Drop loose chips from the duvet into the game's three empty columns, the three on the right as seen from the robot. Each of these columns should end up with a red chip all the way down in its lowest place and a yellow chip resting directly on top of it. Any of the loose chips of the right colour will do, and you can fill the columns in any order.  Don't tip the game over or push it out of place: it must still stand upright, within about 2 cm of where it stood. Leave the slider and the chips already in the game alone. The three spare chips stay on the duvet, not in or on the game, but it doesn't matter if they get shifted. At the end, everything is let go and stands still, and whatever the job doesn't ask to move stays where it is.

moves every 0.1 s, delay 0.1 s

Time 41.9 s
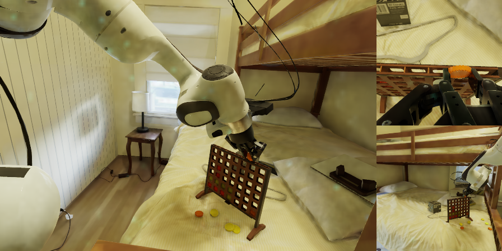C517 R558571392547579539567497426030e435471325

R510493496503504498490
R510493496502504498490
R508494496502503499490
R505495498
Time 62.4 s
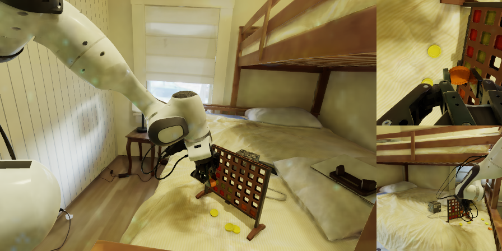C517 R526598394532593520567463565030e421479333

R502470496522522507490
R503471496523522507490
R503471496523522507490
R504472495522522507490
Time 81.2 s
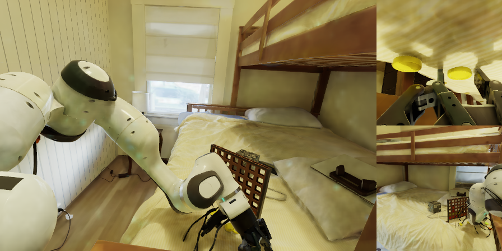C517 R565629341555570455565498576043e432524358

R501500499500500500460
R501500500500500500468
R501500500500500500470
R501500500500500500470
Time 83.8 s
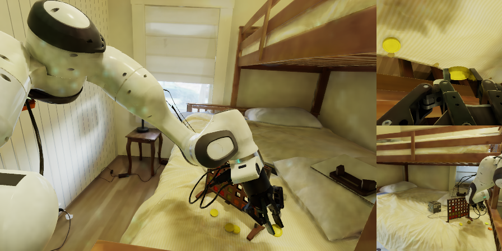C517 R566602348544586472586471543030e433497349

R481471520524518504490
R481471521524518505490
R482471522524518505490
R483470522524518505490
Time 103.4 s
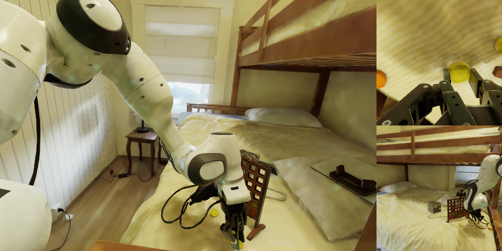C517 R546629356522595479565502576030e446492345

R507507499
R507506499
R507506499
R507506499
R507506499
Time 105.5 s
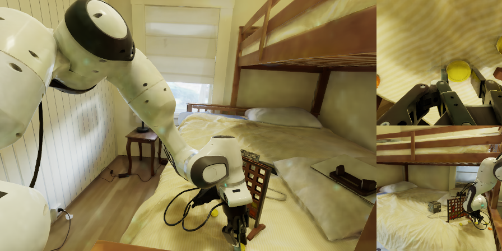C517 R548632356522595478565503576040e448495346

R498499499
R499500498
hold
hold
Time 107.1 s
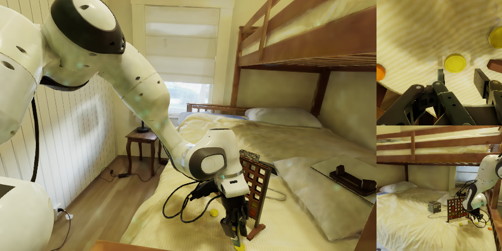C517 R546625357525593474566503575043e441494346

R500486504476509481500
R508495501478508482500
R514501498482506484500
R518505495485505487500
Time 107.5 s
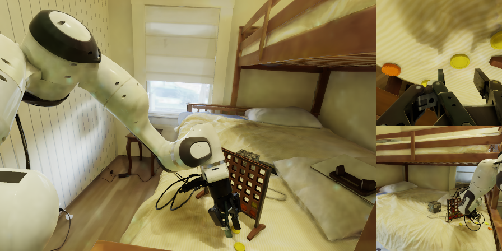C517 R542622359533584457572507569043e427502351

R518506493487504489500
R516505495488504490500
R513505497489504491500
R510503499491503492500
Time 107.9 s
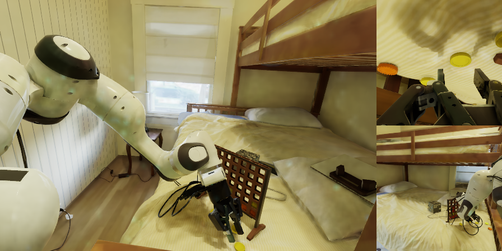C517 R544625357539576448575507566043e424512355

R508501501493502494500
R506499501494502496500
R505498501495502497500
R505497501495502497500
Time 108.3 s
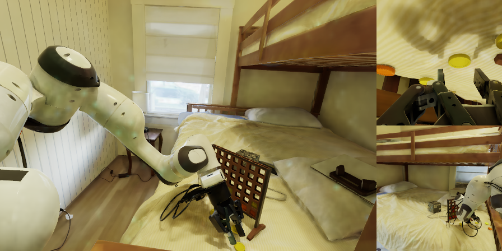C517 R545626357540573445576507565043e423517356

R505497501496501497500
R505498501497501497500
R503499500498500498500
hold
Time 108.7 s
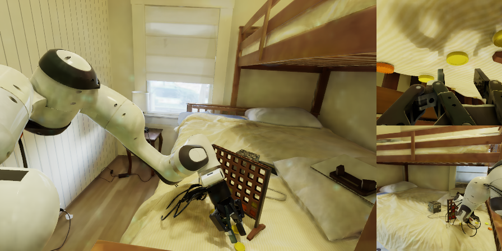C517 R546625358541571443577507564043e423519356

hold
hold
hold
hold
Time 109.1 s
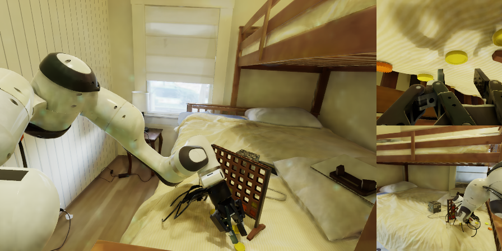C517 R547625357542570442577507564043e423520357

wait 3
R499505498501501501500
R500509497502501502500
R500509497
R500513497503501503500
R501516498503500503500
R501518498504500503500
R502517500504500503500
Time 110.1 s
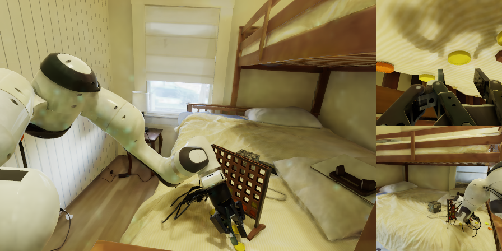C517 R546626356541570441577508563043e423521357

R503517501505500502500
R504518502505499502500
R504517503505499502500
R504515504505499502500
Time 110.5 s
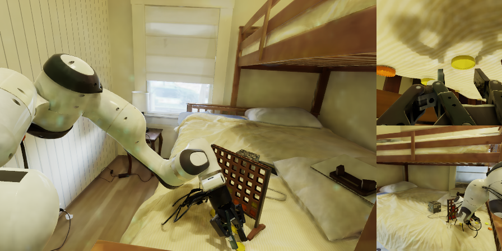C517 R546628355540570441577509563043e424521357

R504513505505499501500
R504511506505499501500
R504511506504499501500
R504511505504499501500
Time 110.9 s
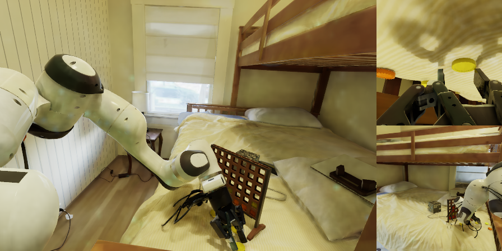C517 R546629355540571441577508563043e425521357

R503509504503499501500
R503506503
R502503502
R501501502
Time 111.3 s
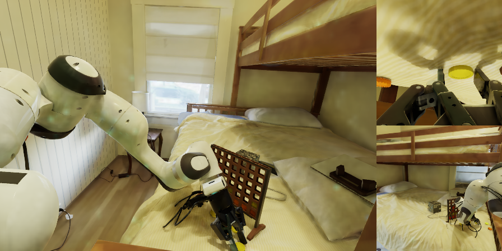C517 R547632355540572444577506563043e426521357

hold
hold
hold
hold
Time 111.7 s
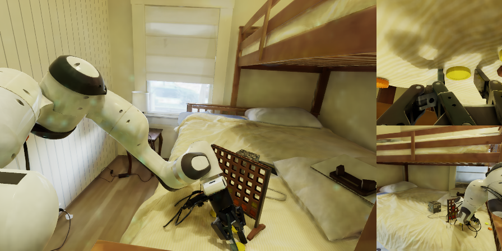C517 R547632356540573444577507564043e426521357

hold
R500500499500500500460
R500500499500500500460
R499500498500500500460
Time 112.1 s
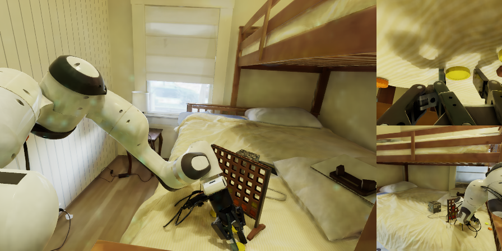C517 R547632356540573445576507564036e426521357

R498500497500501500469
R498500497500501500470
R498500497500501500470
R498500497
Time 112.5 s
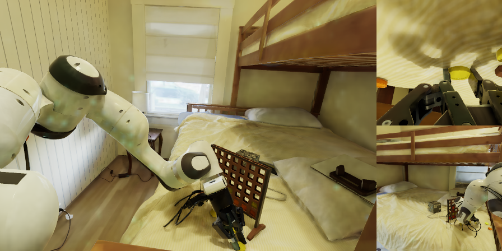C517 R548632356540573445577506564030e426521357

R498500497
R498500497
R499500497
R499500497
R499500497
R498500497
R498500498
R496496498
R494491498501501500490
R489477499505504500490
R486463502508507500490
R486447510514511499490
R487437516519514499490
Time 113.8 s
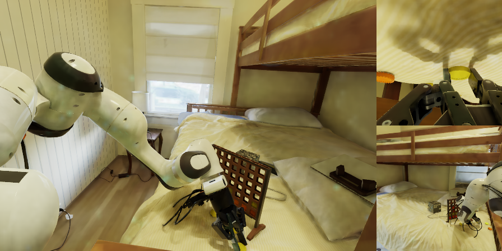C517 R547628354539574445579504561030e424518356

R488435520522517500490
R490436521524518500490
R492439521524519500490
R494442522524519500490
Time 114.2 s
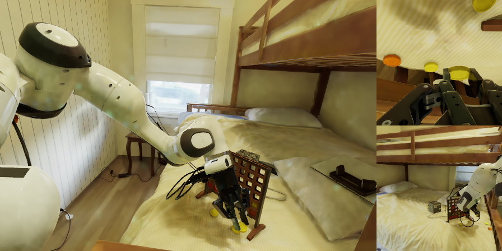C517 R546610358534582454587491548030e422506352

R494444522524519500490
R495444523524519499490
R496445524524519499490
R496446524524519499490
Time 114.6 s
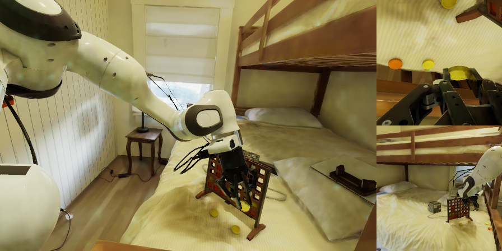C517 R547595362529590468594481529030e422494345

R497449524524519499490
R498452524524519499490
R500456524524519499490
R501458524524518499490
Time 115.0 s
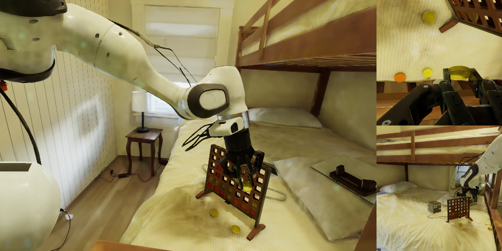C517 R548582367527595484596474507030e422486339

R502462525523518499490
R503464525523518499490
R505468526524519498490
R508470526524519498490
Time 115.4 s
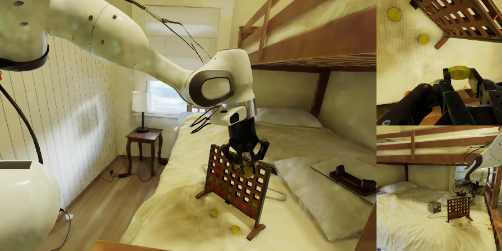C517 R549573372526597499595474485030e422481335

R510474525524519497490
R511478525524519497490
R512482525524519497490
R512485525524519497490
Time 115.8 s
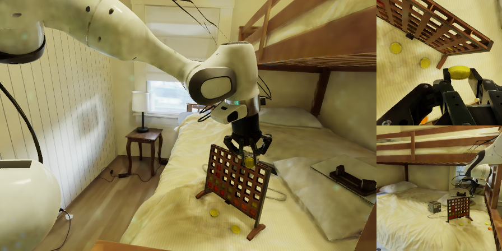C517 R552568377529594515590478463030e423478332

R513488526523519497490
R513490527523519497490
R514492527523518497490
R515492525521517497490
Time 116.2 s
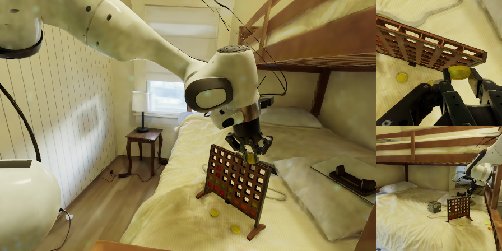C517 R555568383536589529581486444030e424477331

R515492521518514497490
R514491518515511498490
R513491516512509498490
R513491515511507498490
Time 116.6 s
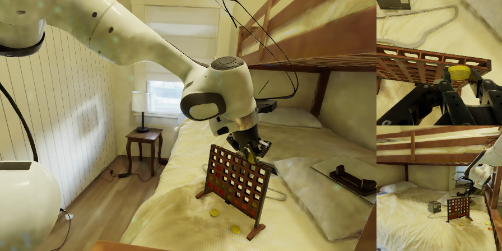C517 R557570386542583537573494432030e427476331

R513490516510506498490
R514490517510505498490
R514488517509504497490
R512486515507502497490
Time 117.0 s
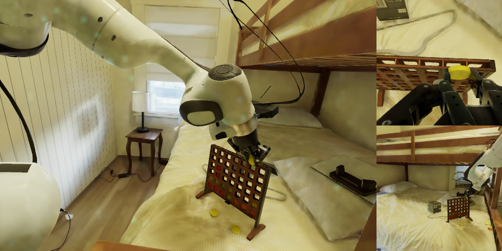C517 R558572388544581539568499426030e429476331

R510484513505501497490
R509483512504500497490
R509483511504500497490
R508484511504500498490
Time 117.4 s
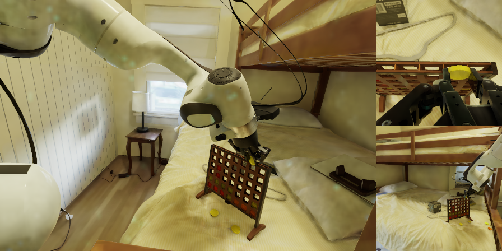C517 R559572389545579540566500425030e430477332

R507486509503499498490
R504490506
R502495503
hold
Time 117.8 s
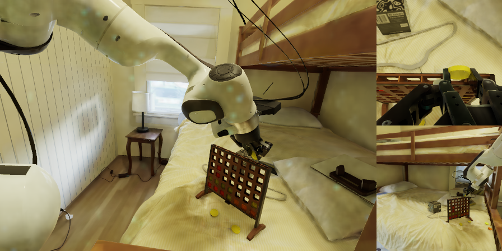C517 R561568391547577543566501425030e431476330

R499502499
R499503499
R499503499
R499503498
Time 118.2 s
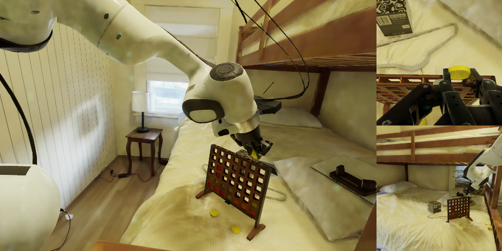C517 R561568392547577544567502426030e432475330

R500502498
R500502497
R500502497
R500502497
R500501498
hold
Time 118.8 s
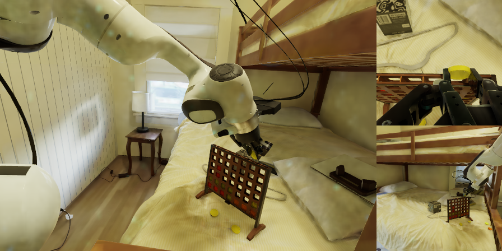C517 R561568391546577544567502426030e432475330

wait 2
R500503499
R500505499499501499490
R500507500
R499508500
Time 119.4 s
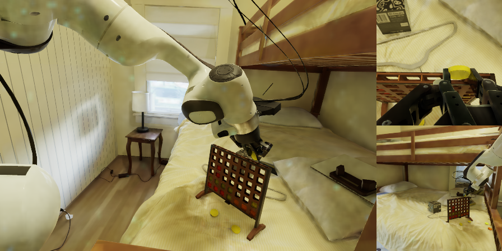C517 R561569391547577543567501425030e431475330

R499509501
R500509501
R501507501
R502504501
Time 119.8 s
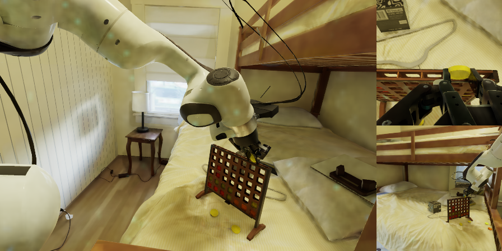C517 R560571391548577542566500425030e431476331

R502503501
R502503501
R502503501
R502503501
R502503501
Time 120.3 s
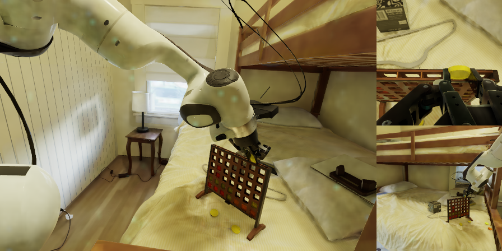C517 R561571391548577542566500425030e431477332

R501503501
R500503500
R499503500
R499502500
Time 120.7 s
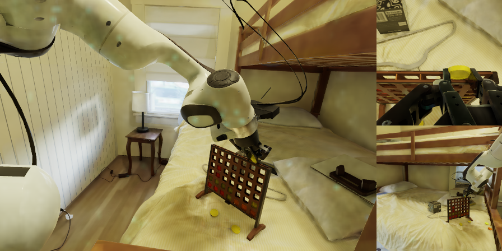C517 R561572391548577542566500425030e432477332

R498502500
R498502500
R498503500
R498504500
R499503500
R499503499
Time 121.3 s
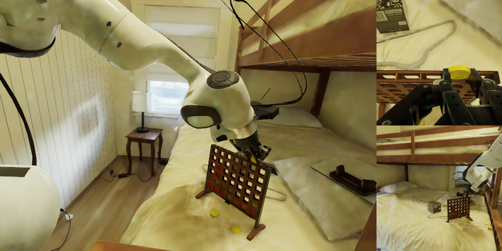C517 R561572391548577542566500425030e432477332

R499502499
hold
hold
hold
R500500499500501500514
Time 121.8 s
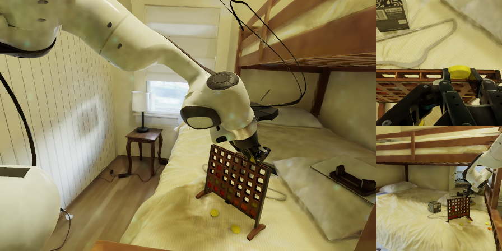C517 R561573391548577542566500425030e432477332

R500500499500501500514
R500500499500500500514
R500499500500500500508
R500498501
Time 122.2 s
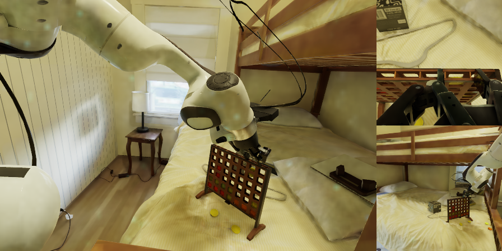C517 R561573391548577542566500425044e432477332

hold
hold
hold
hold
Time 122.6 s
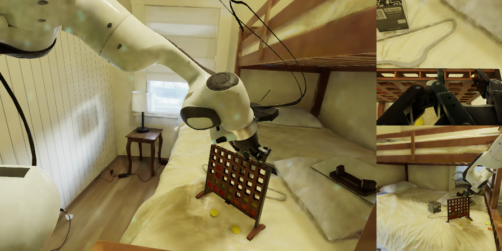C517 R561573391548577542566500425044e432477332

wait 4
R498495500499499500500
R497491499
R492487495494494500500
R488485492489490499500
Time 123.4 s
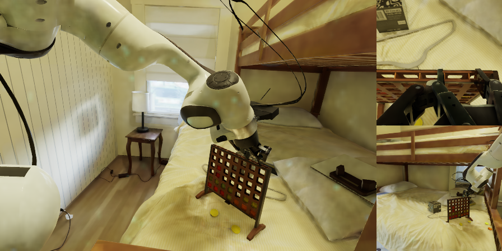C517 R561572391548577542567499426044e431477332

R485488490485486499500
R483492489483484499500
R482497489482483500500
R484499488481482499500
